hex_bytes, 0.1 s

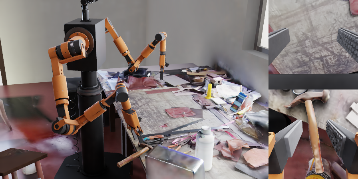R 21 788 1396, 27 95 19, 58 0 -81, 40. L 208 698 2170, 0 100 1, -9 1 -100, 73. Camera 895, 0 34 94, 100 0 0

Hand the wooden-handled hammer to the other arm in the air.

7F380787180B80E7A86F5800800800800800800000
